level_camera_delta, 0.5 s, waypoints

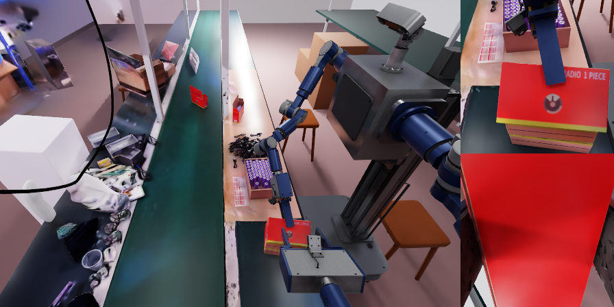R 211 735 455, 17 56 -81, 3 82 58, 44. L 194 580 323, 0 45 89, 100 1 0, 86. Camera 887, 0 66 75, 100 0 0

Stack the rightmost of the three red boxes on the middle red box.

R502507500500500501497 L500500500500499499500
